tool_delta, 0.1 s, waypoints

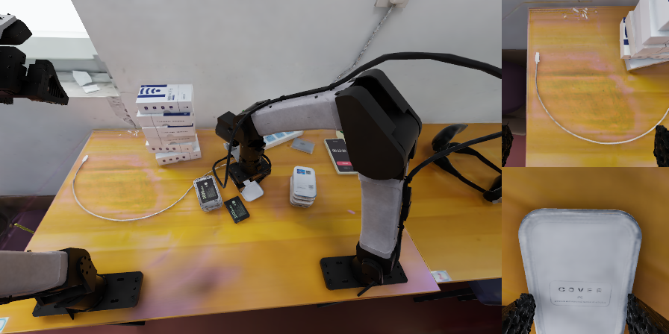R 23 534 355, 1 100 -1, 85 0 53, 63. L -379 237 331, -4 88 48, 100 1 6, 94. Camera 553, 4 78 62, 100 -6 0

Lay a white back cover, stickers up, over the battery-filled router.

R499498450500500500498 L495512503500500500490
